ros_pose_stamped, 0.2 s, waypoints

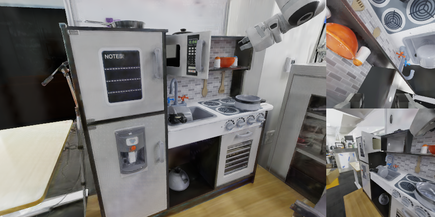R 611 -408 319, 75 44 -49, -65 64 -41, 36. Camera 120 332 290, 81 -49 -33, -52 -85 -3
pose: {position: {x: 0.6108, y: -0.4075, z: 0.3194}, orientation: {x: -0.423, y: 0.754, z: 0.011, w: 0.503}}
gripper: {position: 0.0357}

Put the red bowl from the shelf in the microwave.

pose: {position: {x: 0.6304, y: -0.4541, z: 0.3024}, orientation: {x: -0.285, y: 0.771, z: 0.061, w: 0.566}}
